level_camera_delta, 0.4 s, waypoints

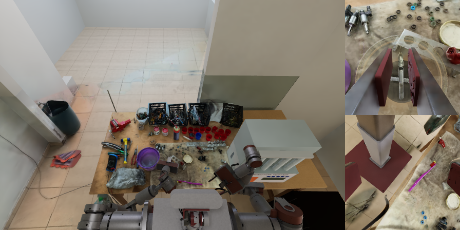R 273 1035 296, -53 83 -16, -60 -24 77, 84. L -7 1206 534, 13 74 66, 98 0 -20, 15. Camera 1323, 1 77 64, 100 -1 0

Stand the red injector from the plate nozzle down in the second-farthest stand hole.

R476541589504525487486 L466445499484483499499
